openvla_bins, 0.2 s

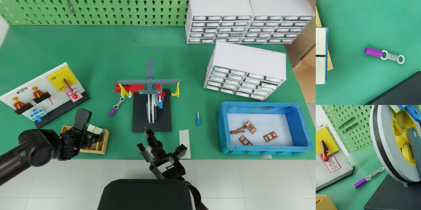R -76 130 845, -60 -57 56, -22 79 57, 89. L -288 126 906, 16 -9 98, 93 34 -12, 70. Camera 990, 0 -43 -90

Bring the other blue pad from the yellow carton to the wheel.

122 132 126 122 124 128 218 145 124 126 160 148 168 70
